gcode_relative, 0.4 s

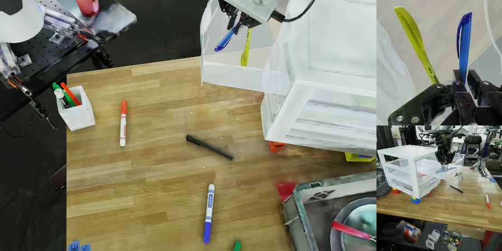R 573 288 242, -14 -2 -99, -98 -14 14, 10. Camera 860 -186 777, -32 35 -88, 73 68 1

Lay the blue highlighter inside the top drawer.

G91 G1 X0.2 Y-0.1 Z0.4 A-0.1 B0.5 C0.2 S20.4
